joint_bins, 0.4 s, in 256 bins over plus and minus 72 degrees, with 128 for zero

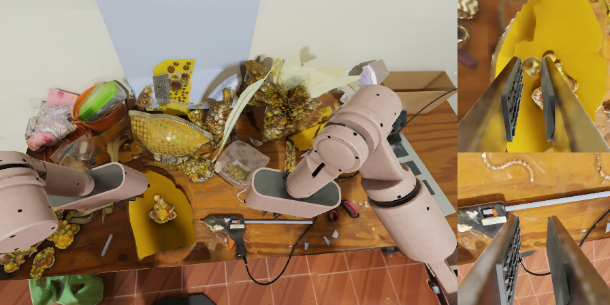R joints -31 67 47 -85 55 117 55, 456 -298 130, -1 -1 -100, -24 -97 1, 19. L joints -137 -106 147 -65 -29 87 -71, 535 25 80, 17 -23 -96, 16 -95 26, 13. Camera 351 -137 683, 43 -13 -90, -10 -99 9

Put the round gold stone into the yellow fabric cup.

128 128 128 128 128 128 128 54 126 115 131 156 129 109 133 25
